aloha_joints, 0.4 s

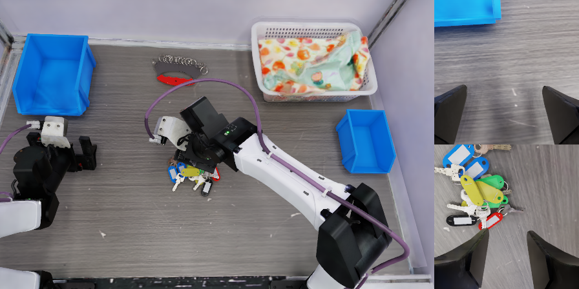R joints 41 104 82 -41 0 -35, 327 -43 103, 33 31 -89, 93 -27 24, 45. L joints 1 92 20 49 6 1, 371 296 39, 92 -9 -39, -8 -100 3, 89. Camera 12 -16 849, 41 -7 -91, -1 -100 7
[0.024, 1.603, 0.344, 0.862, 0.107, 0.014, 1.00, 0.713, 1.816, 1.431, -0.719, -0.008, -0.614, 0.50]

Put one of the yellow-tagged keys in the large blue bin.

[0.024, 1.603, 0.344, 0.862, 0.107, 0.014, 1.00, 0.796, 2.098, 1.839, -1.035, -0.086, -0.772, 0.44]
